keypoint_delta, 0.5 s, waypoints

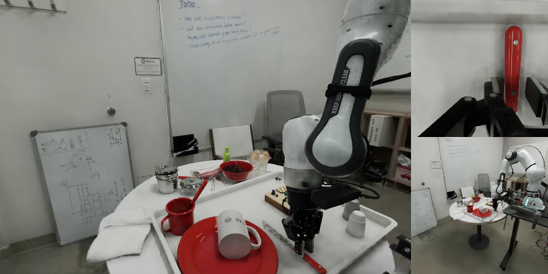R 245 420 424, 2 97 -26, -89 -10 -45, 28. Camera 445, -1 26 97, 100 3 0

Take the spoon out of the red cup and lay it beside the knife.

R476449510514499508509501497
